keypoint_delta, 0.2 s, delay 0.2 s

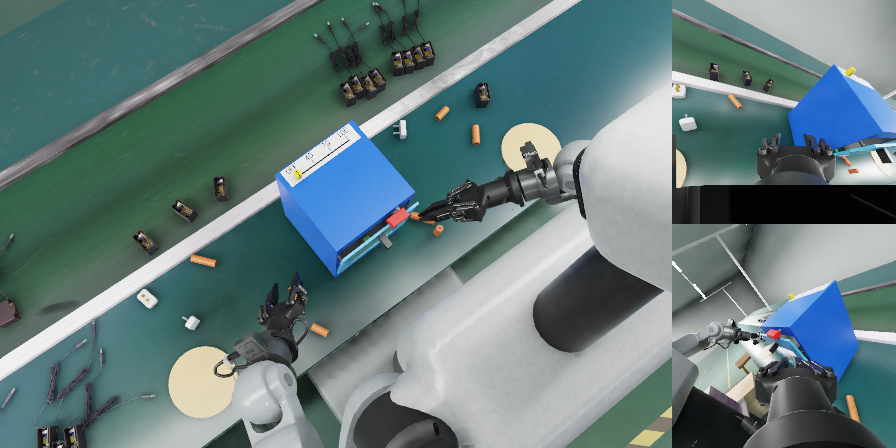R 188 1035 324, -91 36 -22, 1 53 85, 14. L -88 1097 204, 2 64 77, 78 -49 38, 55. Camera 1242, 1 96 28, 100 -1 0

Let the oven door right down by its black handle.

R505501534526518454515530485 L543487472508484501544488516
